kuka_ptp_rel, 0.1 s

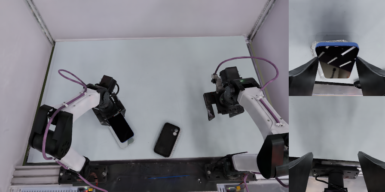R joints 6 77 57 -60 -1 -2, 218 -279 112, 18 3 -98, 15 -99 0, 88. L joints -21 92 53 -43 1 -52, 241 181 41, 13 -8 -99, 52 -84 14, 71. Camera -158 31 972, 48 1 -87, -1 -100 -2

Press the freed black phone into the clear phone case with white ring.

L: GRIP(57.6)
